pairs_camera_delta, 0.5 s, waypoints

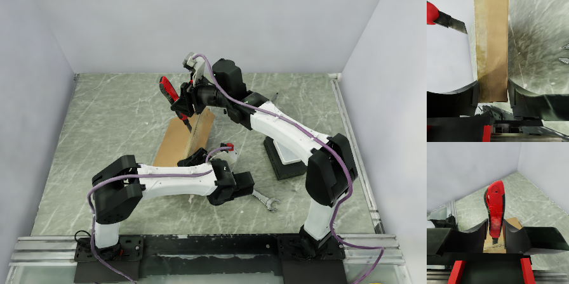R -105 -118 864, -90 -16 40, 40 -67 62, 34. L -75 80 909, -34 -44 83, 66 52 54, 62. Camera 958, 1 -52 -85

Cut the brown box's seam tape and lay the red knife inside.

R: position x=+3 y=+1 z=+0 rotation rx=+0.1 ry=+0.3 rz=+0.3 grip=-34 | L: position x=+2 y=-1 z=+0 rotation rx=+0.4 ry=+0.9 rz=-0.6 grip=-17
